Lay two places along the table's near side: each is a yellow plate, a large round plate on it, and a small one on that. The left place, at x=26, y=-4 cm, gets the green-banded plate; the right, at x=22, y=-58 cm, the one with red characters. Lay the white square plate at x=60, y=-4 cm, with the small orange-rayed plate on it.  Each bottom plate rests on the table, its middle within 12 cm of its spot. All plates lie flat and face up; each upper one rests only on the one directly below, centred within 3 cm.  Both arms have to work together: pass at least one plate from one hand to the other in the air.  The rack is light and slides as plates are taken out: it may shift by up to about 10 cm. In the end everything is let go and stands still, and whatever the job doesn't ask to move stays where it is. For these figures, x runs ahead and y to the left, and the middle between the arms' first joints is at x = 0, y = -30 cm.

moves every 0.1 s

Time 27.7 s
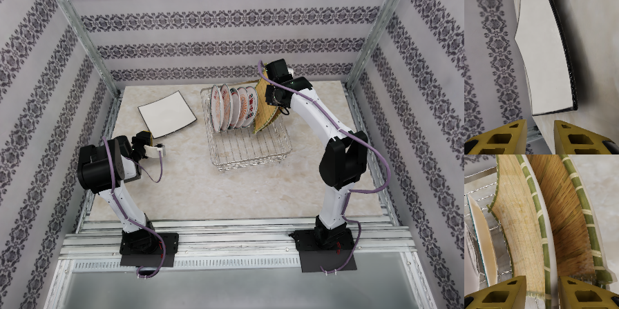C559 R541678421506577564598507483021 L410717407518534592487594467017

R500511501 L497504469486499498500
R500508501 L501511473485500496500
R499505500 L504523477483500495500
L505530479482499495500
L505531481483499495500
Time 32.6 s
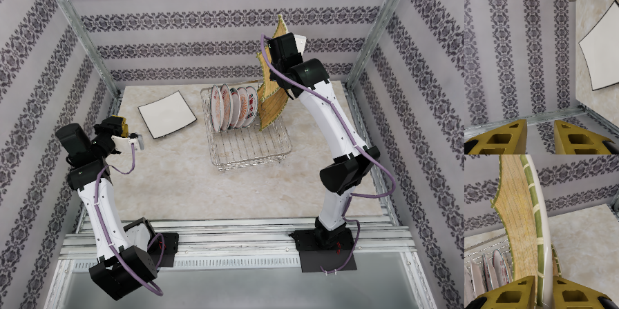C559 R544637415517554583597506476008 L415654376521529594494596472017

R501488503506502502493
R497501505
R495509505
R495511504497498499493
R495511504497498499493
R495511504497498499493
R495511504497498499493
R495511504497498499493
R496511504497498499493
R496511504497498499493
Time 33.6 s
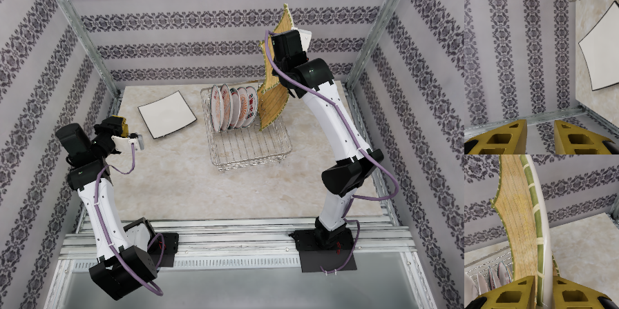C559 R545633415517550585596510474008 L415655376521529594494596472017

R496510503497499499493
R498507502
R499503500
R501499498
R501498497
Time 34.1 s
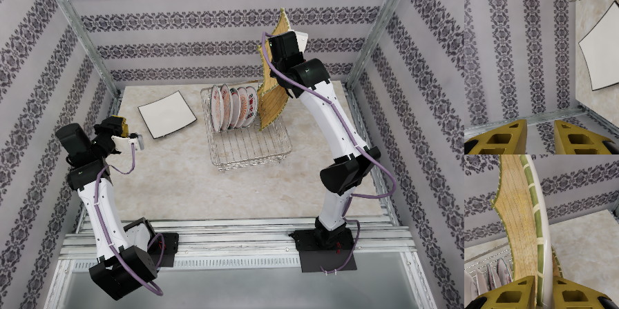C559 R544636417517551584596509475008 L415655376521529594494596472017

R501498498
R501498498
R501498498
R501498497
R501498498
R501498498
R502498498
R501495492499499503493
R501491486498499507493
R495486472496497517493
R490478460495497526493
R477479449494495536493
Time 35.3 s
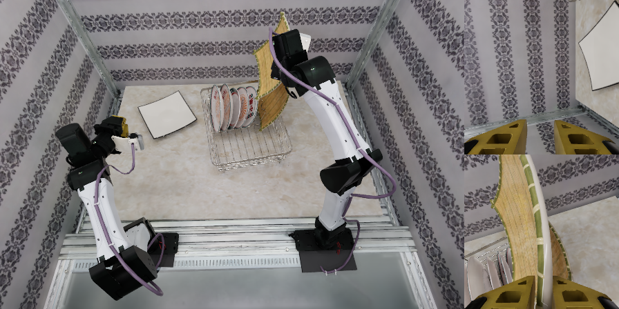C559 R542634411509558581595519476008 L415655376521529594494596472017

R467481440492495543493
R450494437490494547493
R435505438489492548493
R426523444488492546493
R420530452489494544493
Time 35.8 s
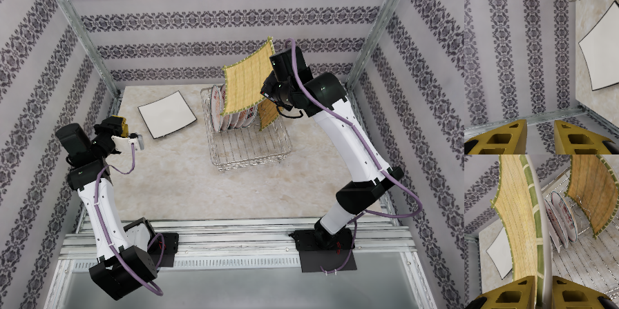C559 R525639388475566571579556475008 L415655376521529594494596472017

R418530459493496542493
R418523461496498541493
R420517463499500539493
R423513464501501537493
R427515466502502534493
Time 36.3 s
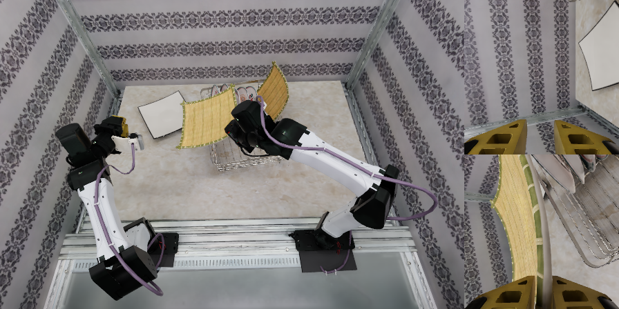C559 R495662368451564559561574470008 L415655376521529594494596472017

R433518469502504531493
R438522473502505527493
R439528476503506525493
R441537480502506520493
R446546480502505517493
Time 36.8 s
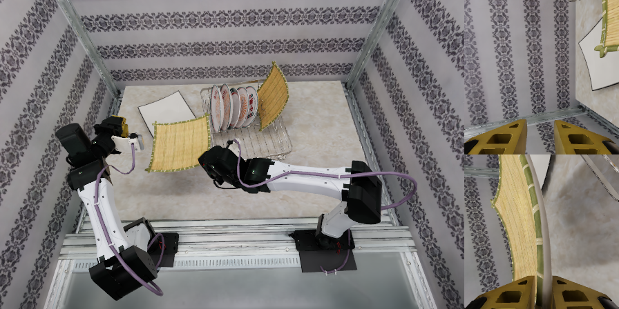C559 R472681353439554558545584470008 L415655376521529594494596472017

R455547484502505514493
R462546486502505514493
R469544490502505513493
R473545492503505512493
R478542493503504511493
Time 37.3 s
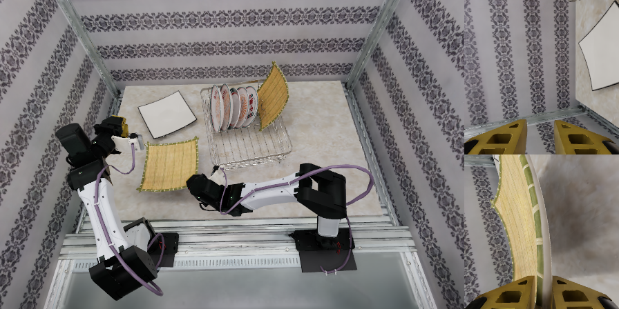C559 R460706346437551559541586468008 L415655376521529594494596472017

R481538493503504510493
R485525495502503509493
R488514497502503508493
R493503499502503508493
R496498501503503506493
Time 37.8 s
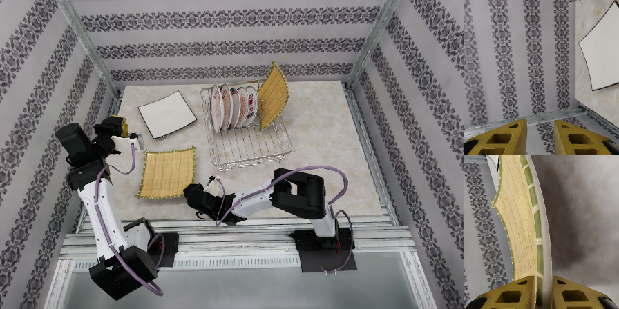C559 R456716344436548560536588468008 L415655376521529594494596472017

R498498500502503505493
R499501500502502503493
R500503499501502502493
R500503498
R501504498
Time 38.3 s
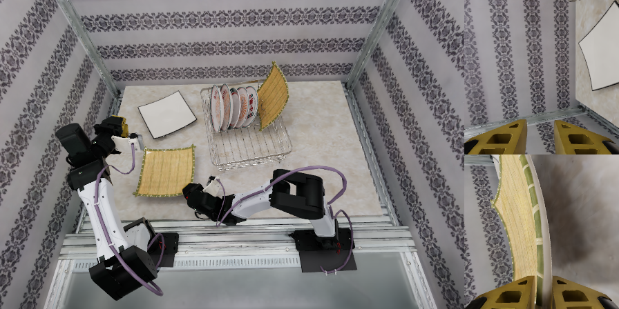C559 R455715344435546561533589469008 L415655376521529594494596472017

R501503499
R502503500
R502502501
hold
hold
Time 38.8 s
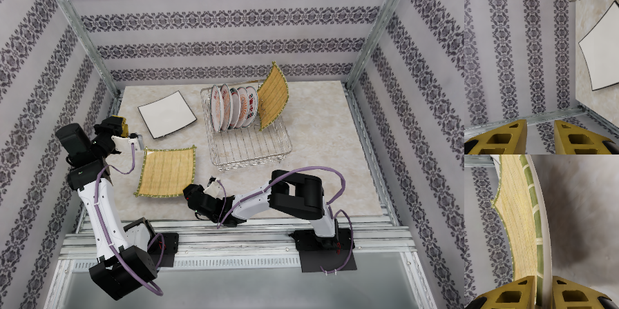C559 R455716344436545562532589469008 L415655376521529594494596472017

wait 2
R500503500
R500507500
R500515500
R501521500501499500493
R501524500
R500522500
